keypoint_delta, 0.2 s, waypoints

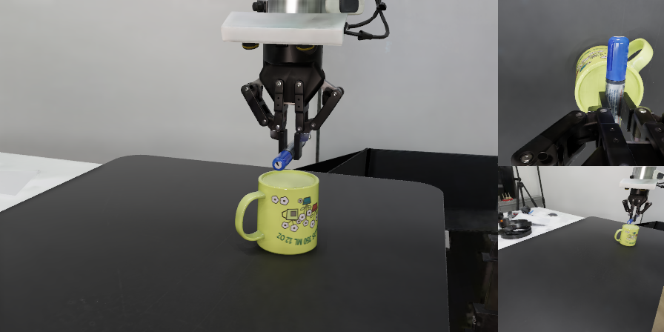R 55 176 661, 0 100 2, -95 -1 31, 17. Camera 316, 0 29 96, 100 0 0

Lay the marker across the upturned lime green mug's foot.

R497505510486500501517501491
